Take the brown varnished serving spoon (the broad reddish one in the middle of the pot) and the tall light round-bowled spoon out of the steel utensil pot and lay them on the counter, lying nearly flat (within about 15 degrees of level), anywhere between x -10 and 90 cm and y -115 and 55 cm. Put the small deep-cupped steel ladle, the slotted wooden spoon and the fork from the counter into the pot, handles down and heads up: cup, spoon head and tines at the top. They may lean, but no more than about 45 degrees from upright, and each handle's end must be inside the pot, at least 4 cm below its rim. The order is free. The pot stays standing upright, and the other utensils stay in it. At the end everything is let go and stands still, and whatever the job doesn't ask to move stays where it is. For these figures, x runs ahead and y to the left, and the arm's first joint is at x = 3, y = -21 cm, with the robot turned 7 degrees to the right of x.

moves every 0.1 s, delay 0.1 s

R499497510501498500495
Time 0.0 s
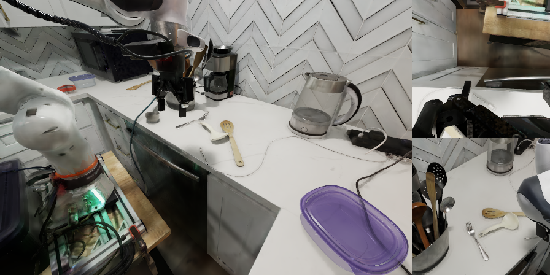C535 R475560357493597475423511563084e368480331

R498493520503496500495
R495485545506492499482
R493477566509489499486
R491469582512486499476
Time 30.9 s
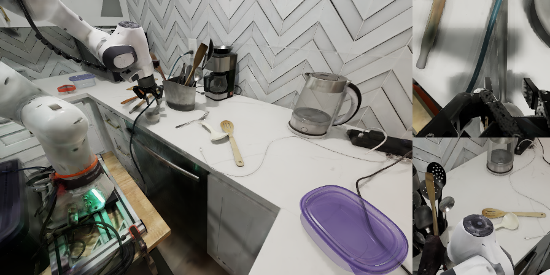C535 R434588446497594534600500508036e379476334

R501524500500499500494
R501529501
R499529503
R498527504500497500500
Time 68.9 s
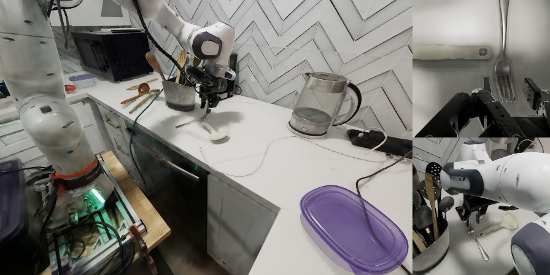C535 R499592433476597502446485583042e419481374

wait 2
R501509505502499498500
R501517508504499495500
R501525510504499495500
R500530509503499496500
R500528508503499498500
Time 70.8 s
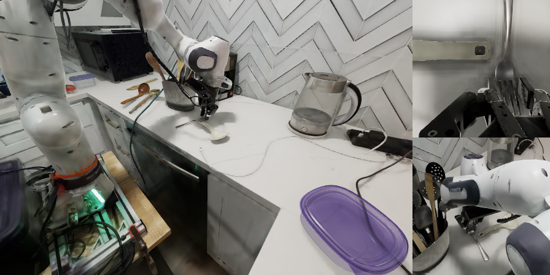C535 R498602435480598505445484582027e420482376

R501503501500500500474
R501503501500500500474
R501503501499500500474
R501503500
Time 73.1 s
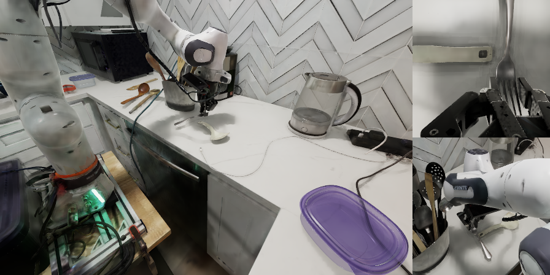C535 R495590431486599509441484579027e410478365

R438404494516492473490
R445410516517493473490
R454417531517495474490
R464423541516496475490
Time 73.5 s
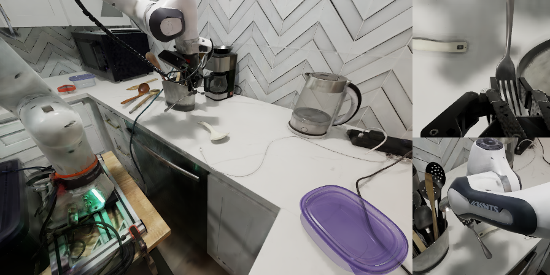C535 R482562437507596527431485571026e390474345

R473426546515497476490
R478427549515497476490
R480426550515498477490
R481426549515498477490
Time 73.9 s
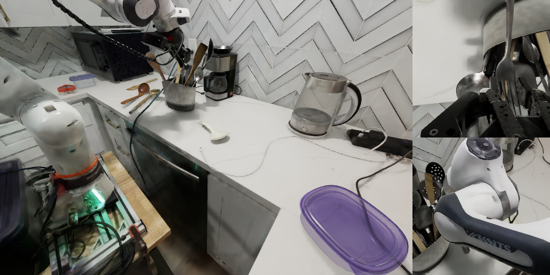C535 R475541455526586545425489565026e381476337

R482425549515498478490
R483433545514498479490
R485442541514498480490
R488468532513497481490
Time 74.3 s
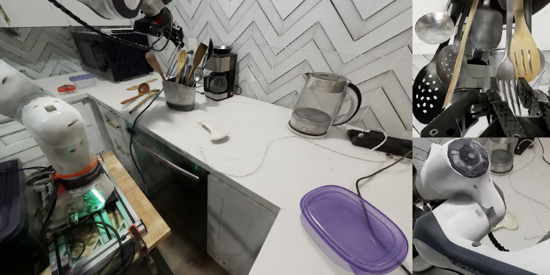C535 R469522472539570560420493560026e378476337

R490491526513497481490
R494510516511497485490
R496519508508498488490
R498513500504499492490
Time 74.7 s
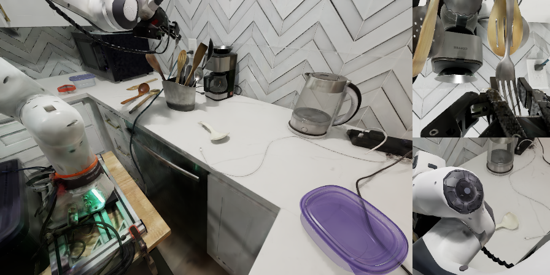C535 R466521481545555570417497556026e378475340

R499504496502501494490
R498496494501501495490
R498493494500501496490
R497494493500501497490
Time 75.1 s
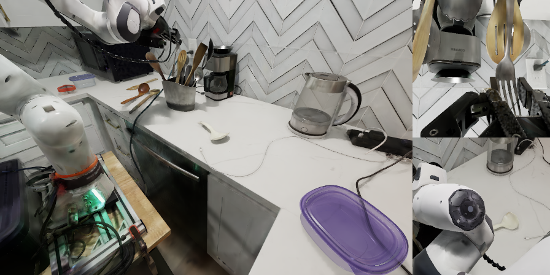C535 R467524482546552572417498555027e379475342

R498494493499501497490
R498494493500501497490
R497495493
R497498494
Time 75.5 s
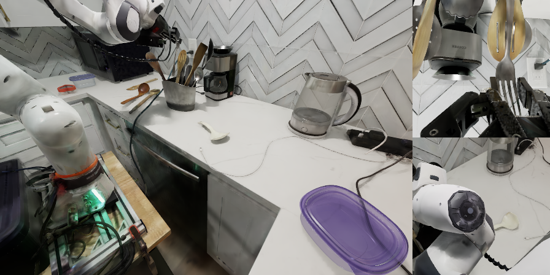C535 R467523481548551571417500556027e378475342

R498500496
hold
hold
R501500502
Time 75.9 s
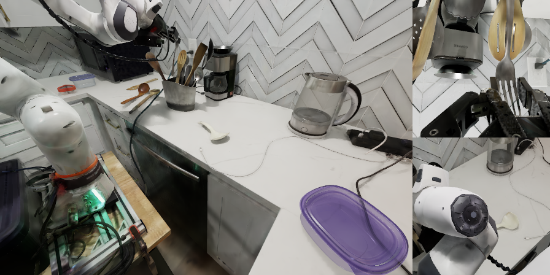C535 R466523479548551571417500556027e376476341

R501500502
R501500502
R501500502
R501500502
R501500502
R501500502
R501500502
R501500502
R501500502
R501500502
R501500502
R501499502
R501499501
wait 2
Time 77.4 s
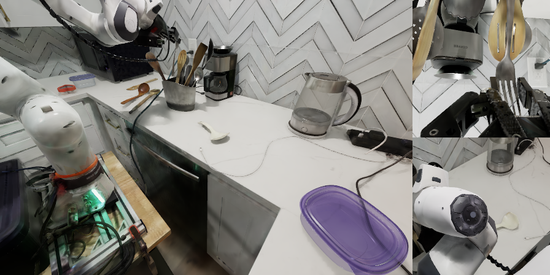C535 R466523480548551571417500556026e377476341

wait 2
R499510500
R498520500499499500490
R496537499499498500490
R493551499499497500490
R491558497500496500490
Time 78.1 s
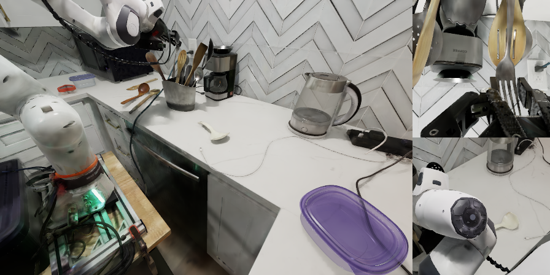C535 R466529480547551572417500555026e379475344

R490559496499495500490
R489554493499496499490
R488548490499497499490
R488539488
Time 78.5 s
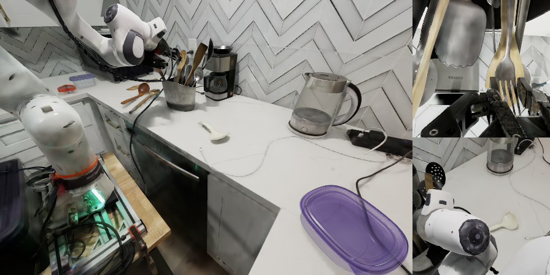C535 R464546480544552573415498553026e383474349

R489533486
R492527486
R493523487
R496516489
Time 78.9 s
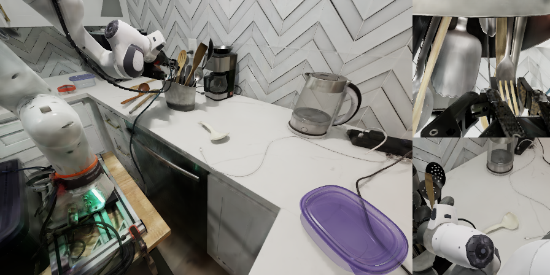C535 R462554477543552574414499551026e385474352

R498509491
R499504493
R500502494
R500502494500500498514
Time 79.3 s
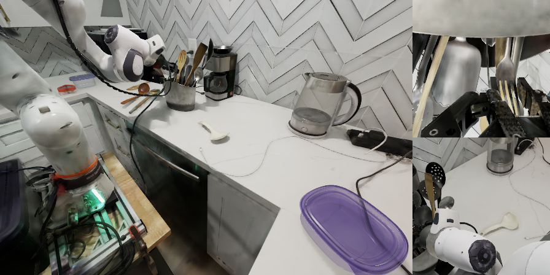C535 R461556477543552574414499551026e385474353

R500502494500500498514
R499502494499500498513
R499502496499501499506
R499500497
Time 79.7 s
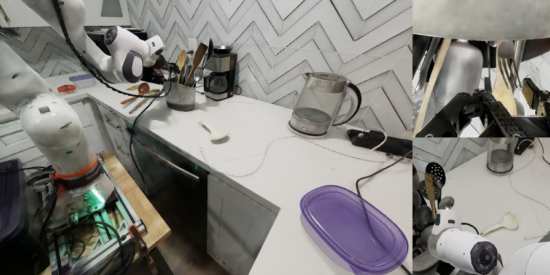C535 R461557476544551574414500551039e385474353

R499499498
R500498498
R500498498
R499498499
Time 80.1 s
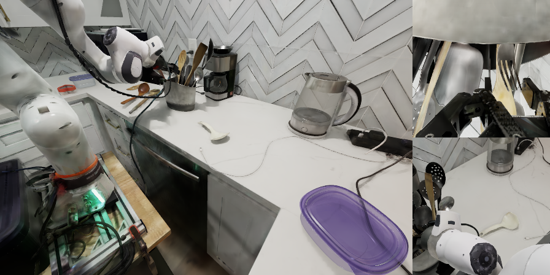C535 R461557475544551573414500552039e384474353

hold
hold
hold
hold
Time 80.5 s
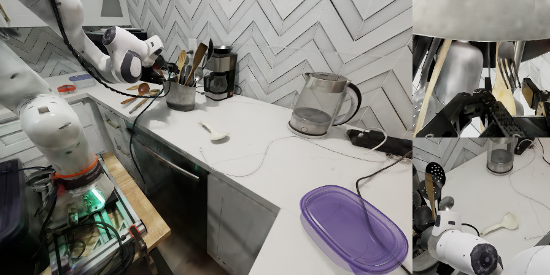C535 R461557475545551573414500552039e383474352

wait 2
R496494492
R491487485
R483474472498500502500
R475464462496500503500
R474456460489501509500
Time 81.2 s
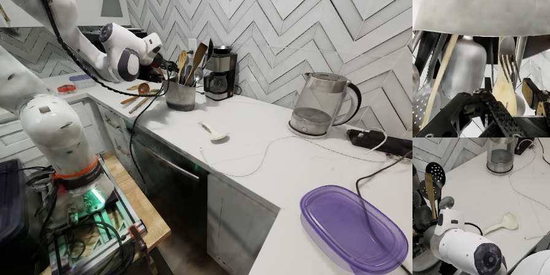C535 R460552471545553572415501553039e379476343

R475452460482502514500
R481450465475503520508
R488448472470504523508
R495453480470504523508
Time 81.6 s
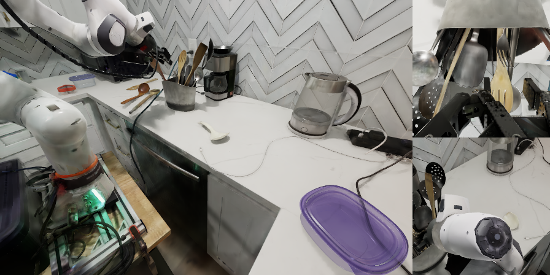C535 R453540459538572558416500555048e372481325

R501459487471504521500
R506471497477503517500
R509482505482502514500
R510495510488501510500
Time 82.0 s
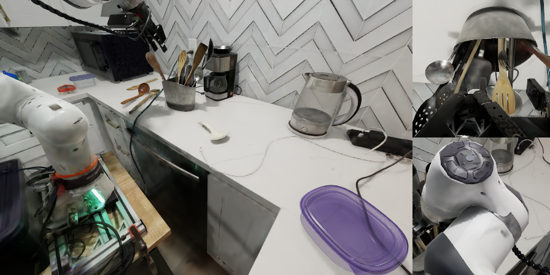C535 R451528452527589537418501558050e374481324

R510500510493501507500
R509502509496500505500
R507502506498500504500
R506501505498500503500
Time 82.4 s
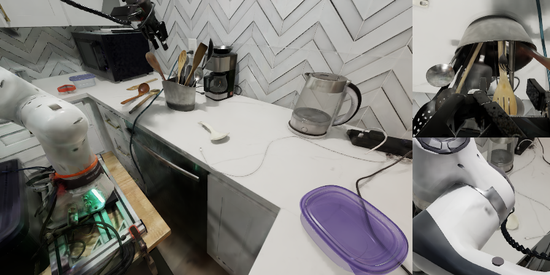C535 R453528454524592532419501558050e377478329

R505500504
R505500505
R504500504
R503501503
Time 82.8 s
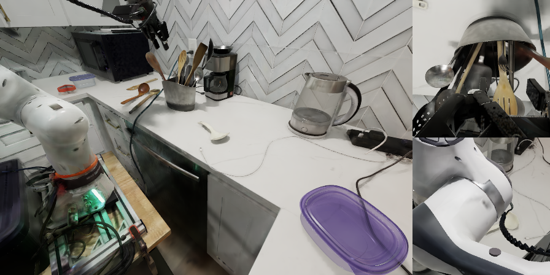C535 R453528455521593531419499558050e379477330

hold
hold
R500499498
R500499497
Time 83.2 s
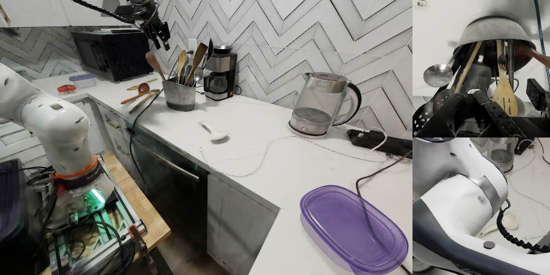C535 R454528455521593530419499558050e380477331

R500499497
R500500497
R500500497
R500500497
R500500497
R500500497
R500501498
R500501498
R500502499
R500502499
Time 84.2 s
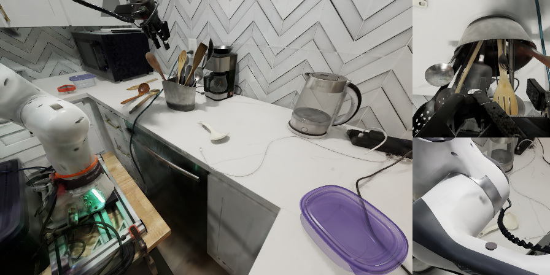C535 R454528455521593530418500558050e380477331

hold
hold
hold
hold
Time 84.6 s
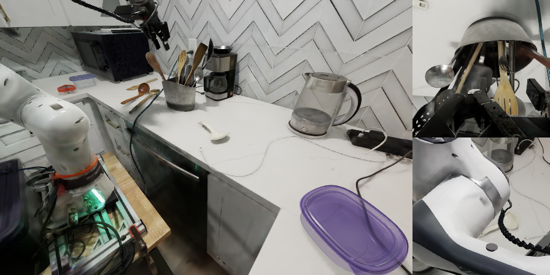C535 R454528455521593530418500558050e380477330

hold
hold
hold
hold
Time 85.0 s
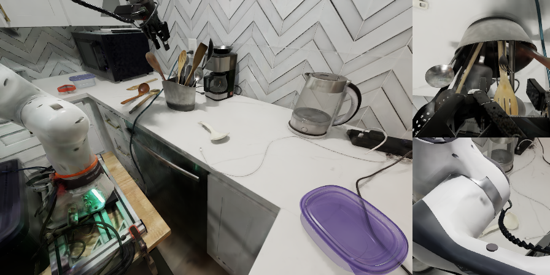C535 R454528455521593530418500558050e379477330

hold
hold
hold
hold
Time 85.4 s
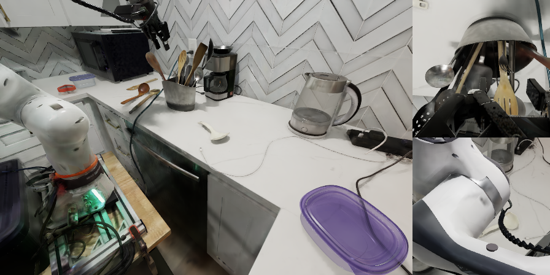C535 R454528455521593530418500558050e379477330

hold
hold
hold
hold
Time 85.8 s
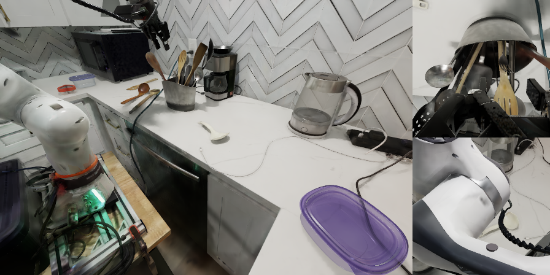C535 R454528455521593530418500558050e379477330

done
